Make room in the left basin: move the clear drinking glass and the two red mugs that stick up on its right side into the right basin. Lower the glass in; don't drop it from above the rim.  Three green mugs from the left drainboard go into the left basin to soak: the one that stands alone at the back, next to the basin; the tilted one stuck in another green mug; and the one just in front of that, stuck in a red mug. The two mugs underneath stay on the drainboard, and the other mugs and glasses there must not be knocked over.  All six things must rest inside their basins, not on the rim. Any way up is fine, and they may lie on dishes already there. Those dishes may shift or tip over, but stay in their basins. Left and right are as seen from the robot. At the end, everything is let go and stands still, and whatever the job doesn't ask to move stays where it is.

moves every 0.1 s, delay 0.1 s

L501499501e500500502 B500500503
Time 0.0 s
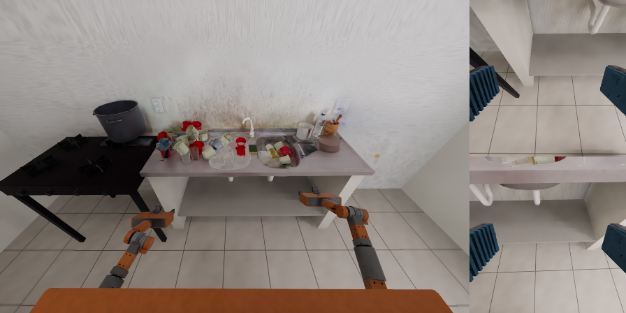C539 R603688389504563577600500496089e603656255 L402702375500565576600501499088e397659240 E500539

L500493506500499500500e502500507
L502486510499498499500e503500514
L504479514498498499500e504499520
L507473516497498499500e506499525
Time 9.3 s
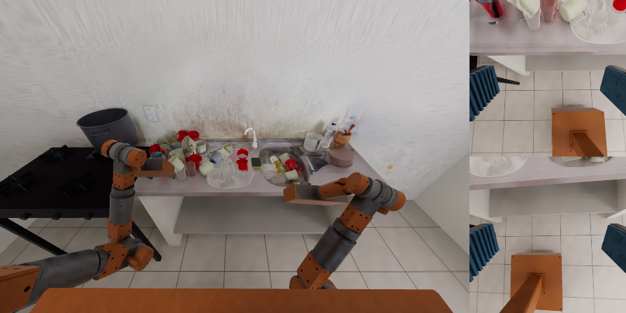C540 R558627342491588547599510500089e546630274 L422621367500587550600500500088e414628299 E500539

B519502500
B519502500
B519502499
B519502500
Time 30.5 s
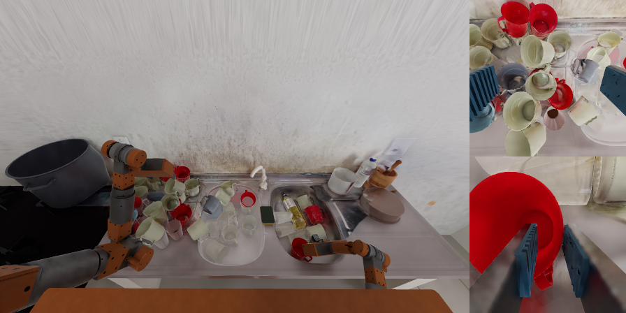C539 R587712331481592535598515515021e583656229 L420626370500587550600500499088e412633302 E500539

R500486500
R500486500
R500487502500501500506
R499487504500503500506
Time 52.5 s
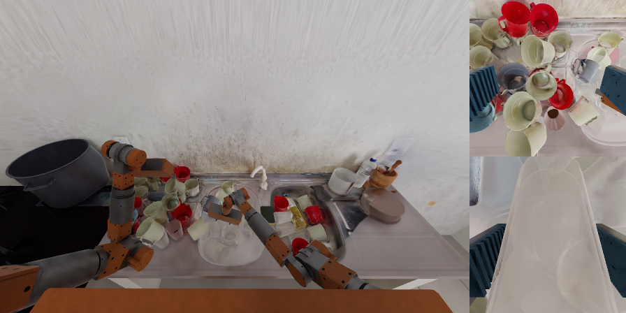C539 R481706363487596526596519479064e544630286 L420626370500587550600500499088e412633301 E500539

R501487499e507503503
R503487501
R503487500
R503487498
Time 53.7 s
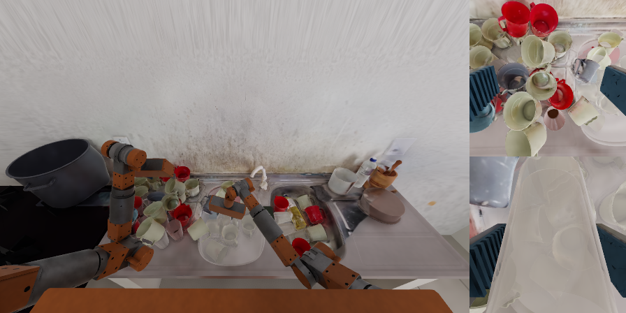C539 R484688360486595526596519480064e548633286 L420626370500587550600500499088e412633301 E500539

R503494499
R500498501
hold
hold
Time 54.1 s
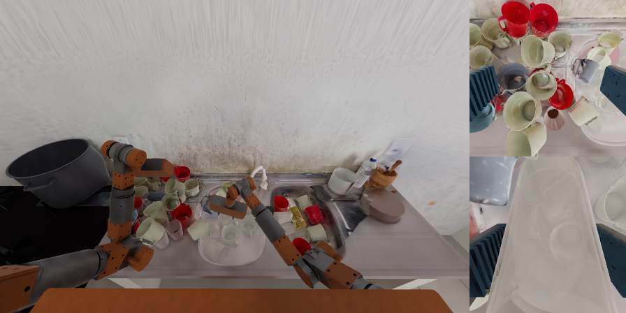C539 R486687360487596526596519479064e550633286 L420626370500587550600500499088e412633301 E500539

hold
R509501501499501500490e504503499
R533503502497505498490e513508499
R565505501494510497490e526514497
R593505499492514496490e537519495
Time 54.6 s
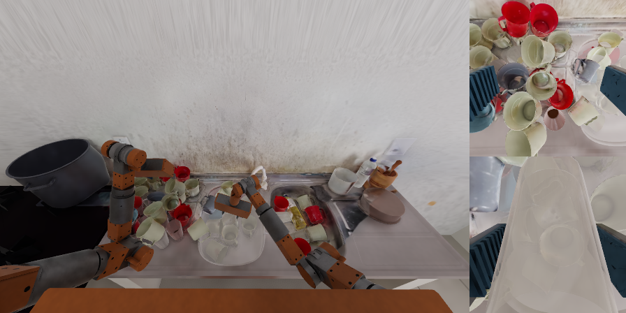C539 R495686360489597524595517474064e554635286 L420626370500587550600500499088e412633301 E500539

R618504492490518494490e546521492
R629500481489521493490e551521489
R635496470489522493490e556520485
R631491461490522493490e556517482
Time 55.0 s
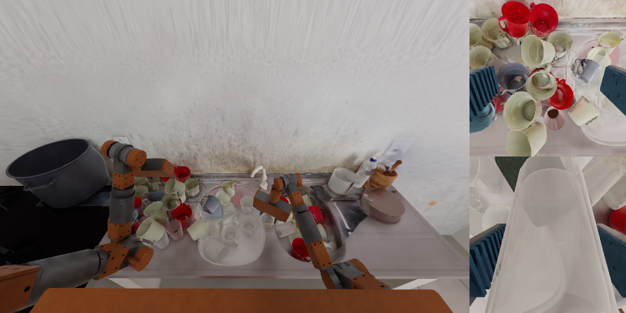C539 R545686354503600509585502447064e573643282 L420626370500587550600500499088e412633302 E500539

R618486455491521493490e552513481
R596484455493518494490e545509482
R570486462495514496490e535506485
R540491478498509497490e521503491
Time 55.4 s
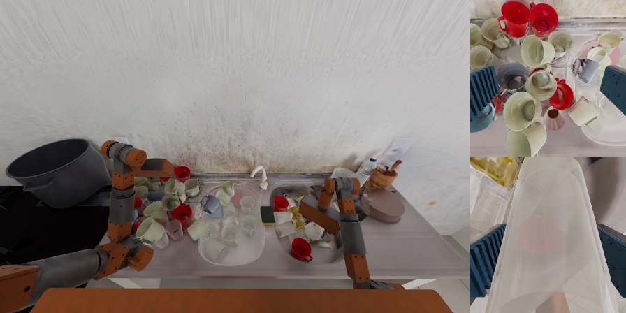C539 R591680335513599494566487426064e593648275 L420626370500587550600500499088e412633302 E500539

R515497491499503499490e508501496
R503500498
hold
hold
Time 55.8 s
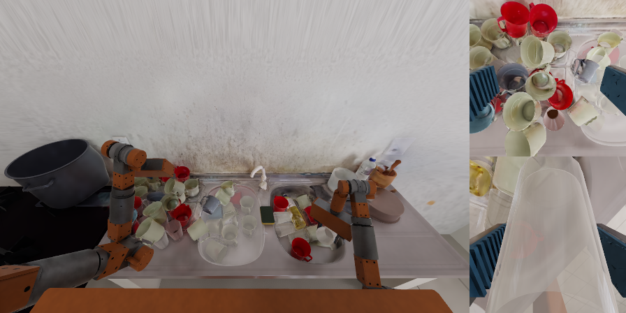C539 R598679331514599492562485423064e597649273 L420626370500587550600500499088e412633301 E500539

hold
R503505499
R505511499
R506513498
R507513497
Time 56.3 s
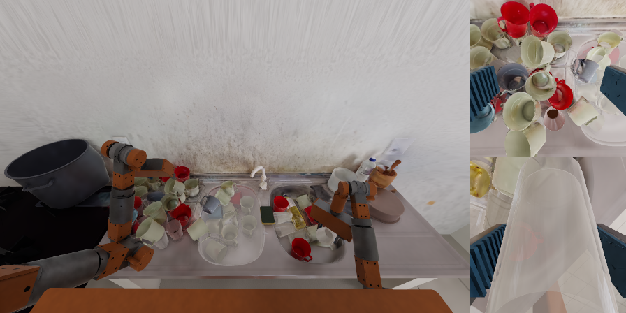C539 R599681331513599492562485423064e598650271 L420626370500587550600500499088e412633301 E500539

R507512498
R506512498
R505513498
R505513498
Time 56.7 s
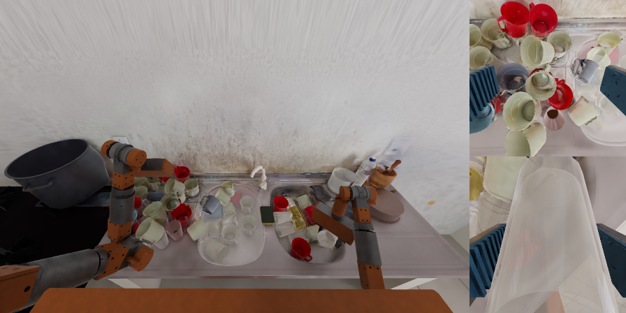C539 R602687330513599492562486423064e599651268 L420626370500587550600500499088e412633301 E500539

R505513498
R505512498
R504512499
R503514499
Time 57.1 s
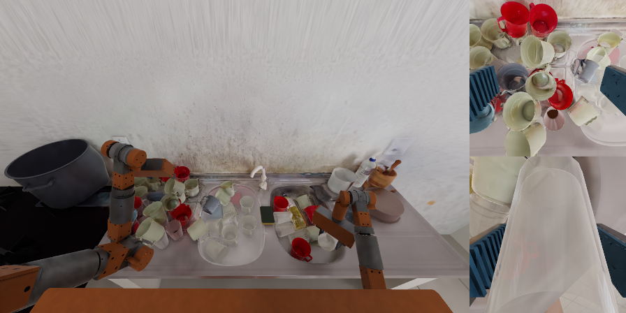C539 R604692330513599492562485423064e599652265 L420626370500587550600500499088e412633301 E500539

R502514499
R501514499
R501513499
R501513499
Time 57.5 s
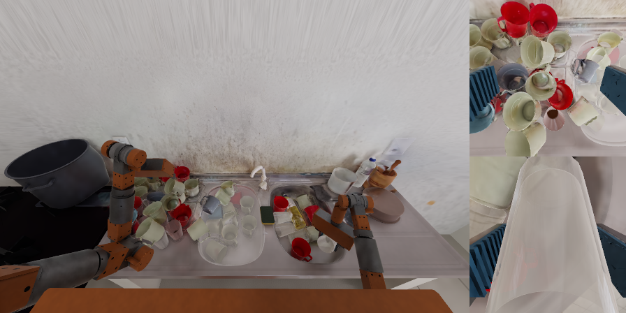C539 R605698329514599492562485423064e600652263 L420626370500587550600500499088e412633301 E500539

R500514499
R500515499500501499490
R500514499
R500514499
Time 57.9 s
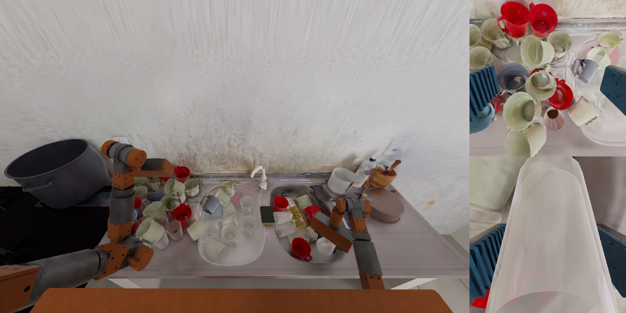C539 R605704329514599492562485423064e599653261 L420626370500587550600500499088e412633302 E500539

R500514500
R500514499
R500514499
R500514500
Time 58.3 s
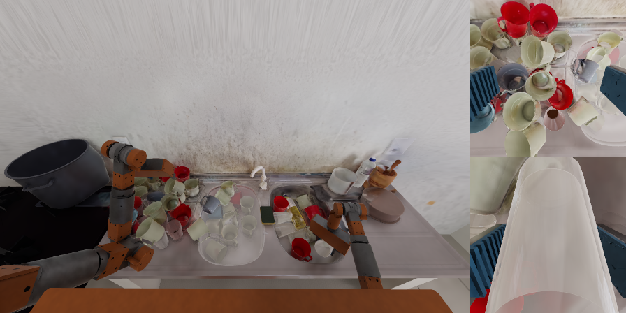C539 R605709329514599492562485423064e599653259 L420626370500587550600500499088e412633302 E500539

R499514500
R499514499
R500514499
R500514499
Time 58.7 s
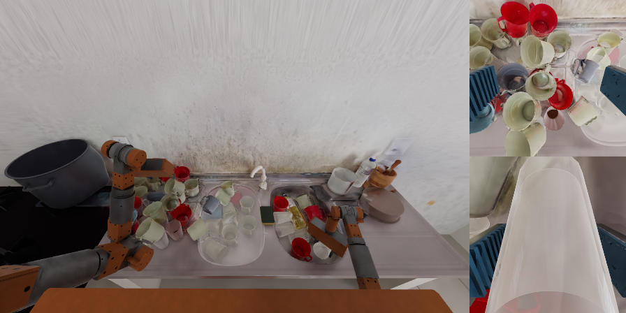C539 R605715330514599492562485423064e598654258 L420626370500587550600500499088e412633302 E500539

R500514499
R500514499
R500510500
R499507500
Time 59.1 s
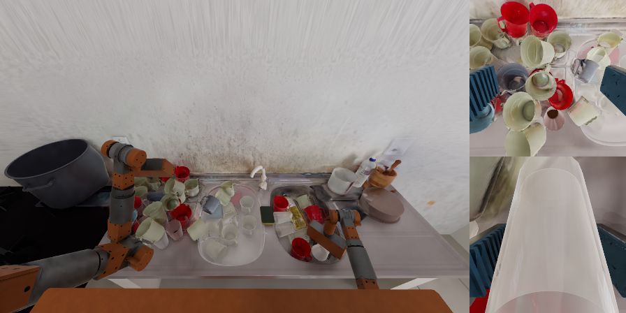C539 R605721329514599492562485423064e598654257 L420626370500587550600500499088e412633302 E500539

R500504500500500500514
R500501500500500500513
R500500500500500500510
hold
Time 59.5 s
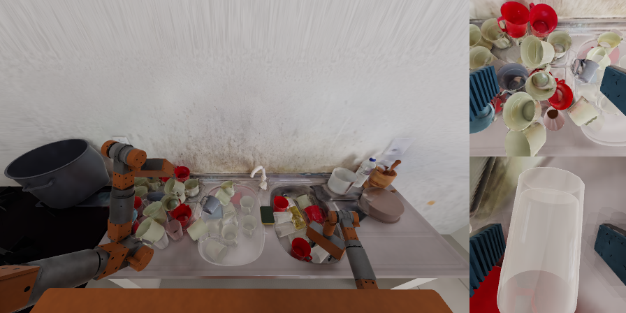C539 R605723329514599492562485423076e597654257 L420626370500587550600500499088e412633302 E500539

hold
hold
R499494500
R498489501
R498487502
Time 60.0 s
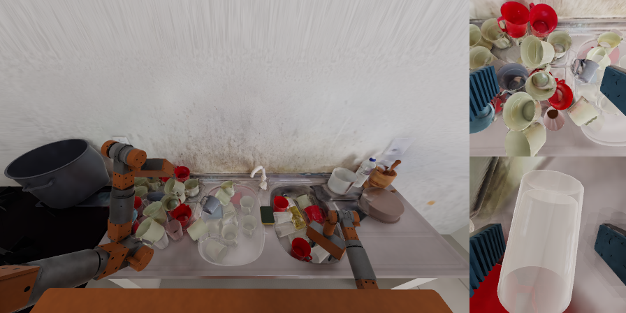C539 R605721329514599492561485423076e597654257 L420626370500587550600500499088e412633302 E500539

R499486501
R499486501
R499486501
R499487501
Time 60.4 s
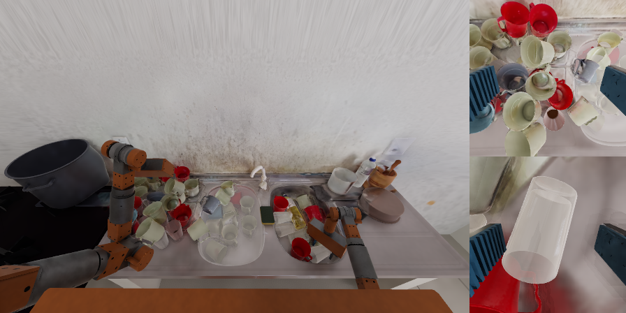C539 R604715329514599492561485423076e597654258 L420626370500587550600500499088e412633302 E500539

R500487501501500500512
R501486501500500500512
R501486500500500500505
R501486501
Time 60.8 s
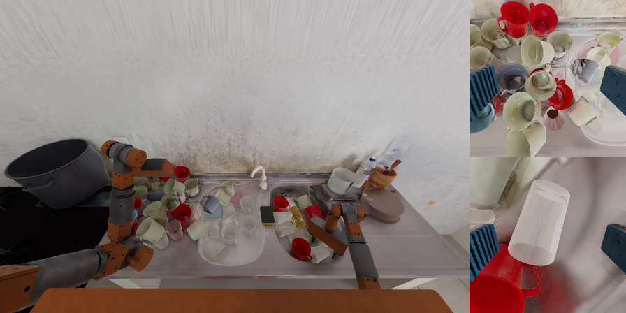C539 R604710329514599492562485423088e598653259 L420626370500587550600500499088e412633302 E500539

R501486500
R501486500
R501486500
R501487500
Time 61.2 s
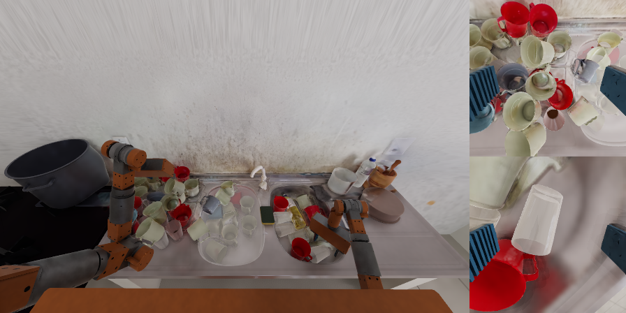C539 R604704329514599492561485423088e598653260 L420626370500587550600500499088e412633301 E500539

R501486500
R502486500
R502488501
R501494501
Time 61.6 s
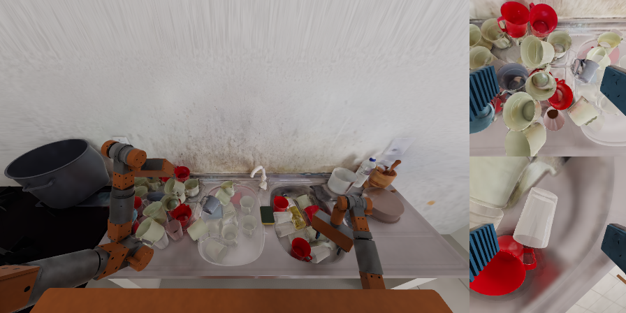C539 R605698329514599492561485423088e599653262 L420626370500587550600500499088e412633302 E500539

hold
hold
hold
R504495501501499500500e505500499
R514480504506497501500e519498497
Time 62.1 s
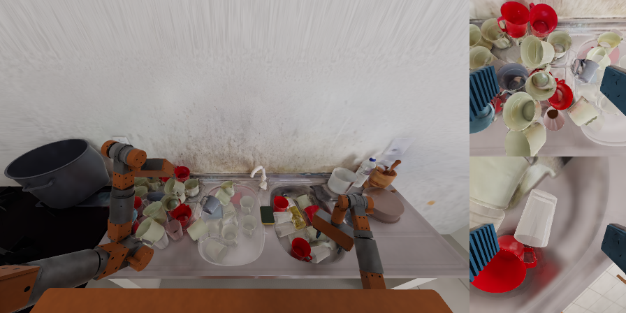C539 R605696329514599492562485423088e601652262 L420626370500587550600500499088e412633301 E500539

R525462506511493501500e536496493
R533448503514490499500e548493491
R532441497515486497500e554489488
R527440490514483494500e554485487
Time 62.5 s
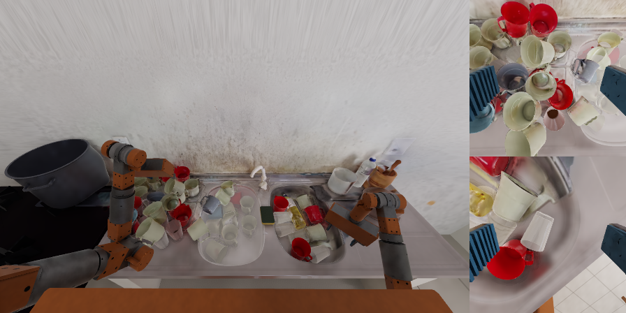C539 R614678331513599511572499430088e615650260 L420626370500587550600500499088e412633301 E500539

R521447485511483492500e549484488
R514460484508485493500e539485489
R508476488505491495500e524490492
R504491495502497498500e510496497
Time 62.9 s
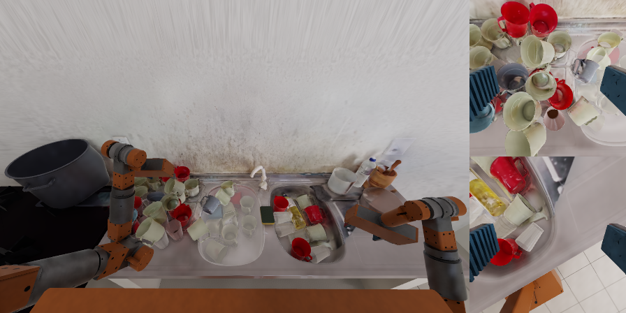C539 R621659325517594529586501448088e633644255 L420626370500587550600500499088e412633302 E500539

hold
hold
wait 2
L498505506499498498500e497500500
L494520519496493490500e489501498
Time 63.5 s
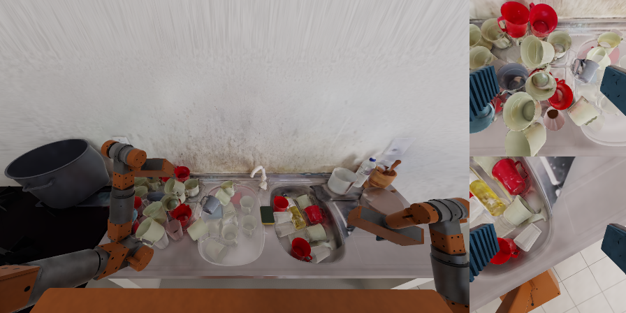C539 R622657325517594530587500450088e635643254 L420626370501587550600499499088e411633301 E500539

L489537532493487480500e481503496
L483547537491482473500e476503494
L479548535490479470500e476503494
L479538529492480471500e480502495
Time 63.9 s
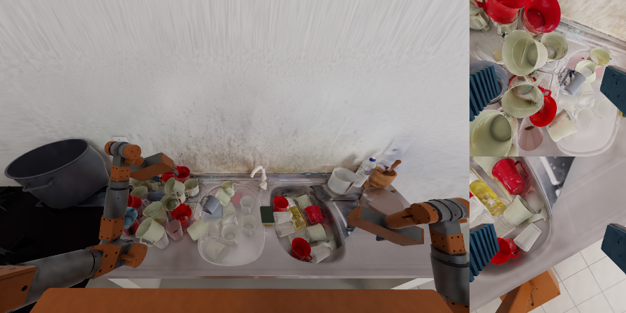C539 R622657325517594530587500450088e635643254 L417642384521588543592468521088e404634300 E500539

L485522517495486481500e487501496
L493509506498494493500e494501498
L497502501
hold
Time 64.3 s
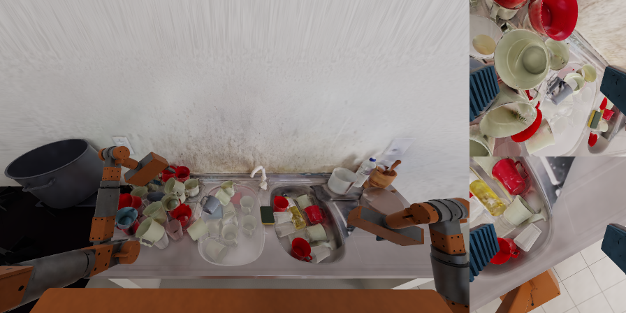C539 R622657324517594530587500450088e635643254 L411650391533585542578451538088e399634298 E500539

hold
hold
L502505503499500500460
L504510505499500500460
L505510505499500500460
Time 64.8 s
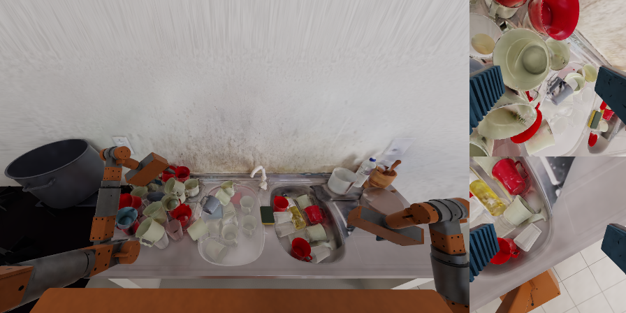C539 R622657324517594530587500450088e635643254 L412651391533585541578451539072e399634298 E500539

L504510504499500500460
L504512505500500500472
L504511505500500500485
L504510504499500500495
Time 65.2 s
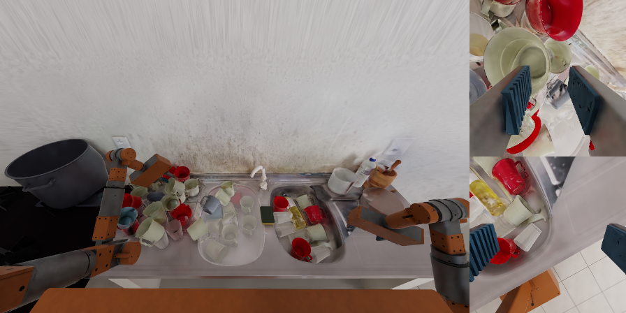C539 R622657324517594530587500450088e635643254 L413656394533585541578451539030e400634298 E500539

L505511505
L504511505
L504511504
L504512505
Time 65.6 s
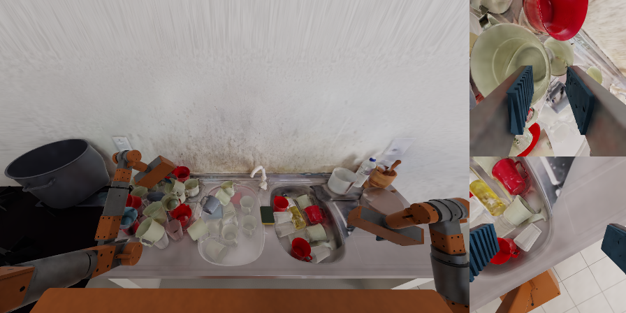C539 R622657324517594530587500450088e635643254 L415660396533585541578451540027e401635298 E500539

L505512505499500500500
L505512505
L505512505
L504510504
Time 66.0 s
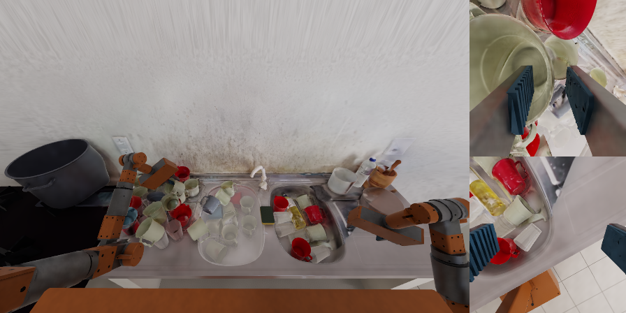C539 R622657324517594530587500450088e635643254 L417666398533586540578451540027e402635298 E500539

L503508503
L501504502500500500473
L500501501500500500473
L500500500500500500483
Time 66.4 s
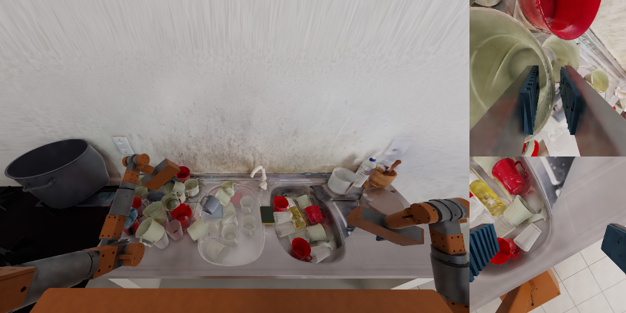C539 R622657324517594530587500450088e635643254 L418668399533586540578451540012e403635298 E500539

L500500500500500500494
L500500500500500500495
L500500500500500500495
L501494500
L501488500
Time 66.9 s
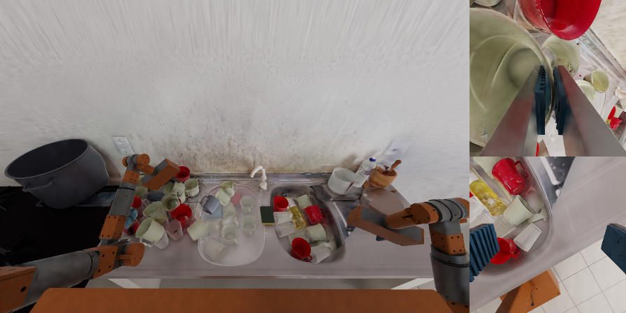C539 R622657324517594530587500450088e635643254 L418668399533586540578452540006e403635298 E500539

L502486501
L503486500
L504486500
L506487500
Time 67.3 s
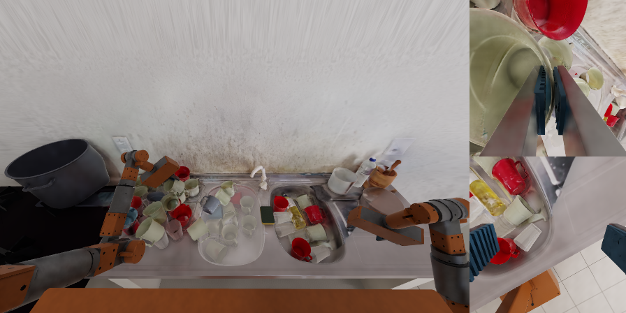C539 R622657324517594530587500450088e635643254 L419662399533586539578452540006e403633300 E500539

L507488500
L507488500
L507488500
L508488500
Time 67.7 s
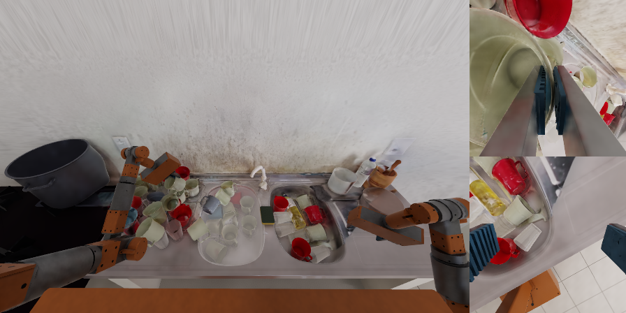C539 R622657324517594530587500450088e635643254 L422657399533586539578452540006e405632302 E500539

L509488499
L509489499
L507490500
L507490500
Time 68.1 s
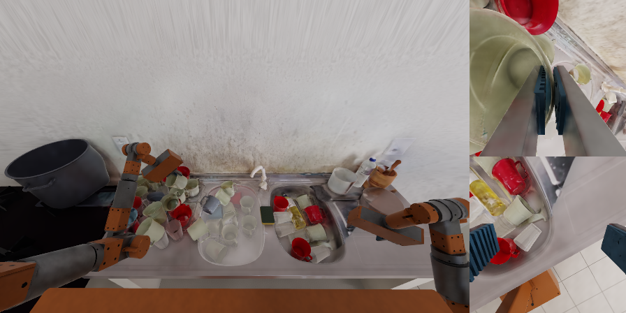C539 R622657324517594530587500450088e635643254 L425653398533586539578452540006e407631303 E500539

L508489499
L510488499
L508490500
L504495500
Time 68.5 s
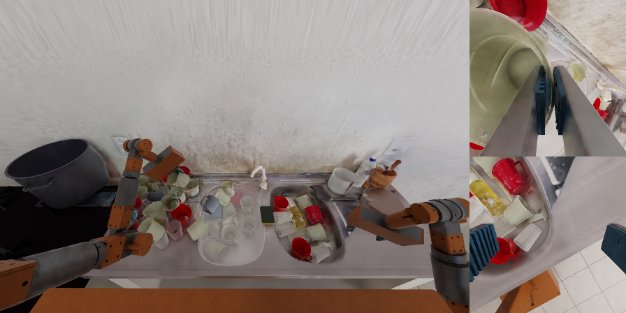C539 R622657324517594530587500450088e635643254 L429648398533586539578452540006e409629305 E500539

hold
hold
hold
L504502499499501501495e501500500
L513510494498503503495e504502498
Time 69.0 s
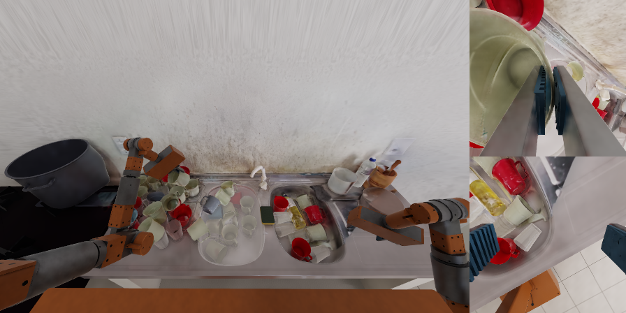C539 R622657324517594530587500450088e635643254 L430647398533586539578452540006e410629305 E500539

L526519488497505505495e509506494
L537528481495507506495e512508492
L546534474494509508495e516509490
L555538467494511511495e520511487
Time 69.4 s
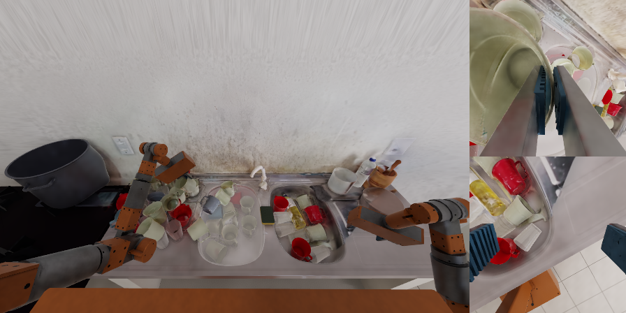C539 R622657324517594530587500450088e635643254 L442656392528590532585461535006e414631303 E500539

L561539461495513511495e522511485
L562538456496513511495e523512483
L565536450497514512495e525511482
L564531448498515511495e526510481
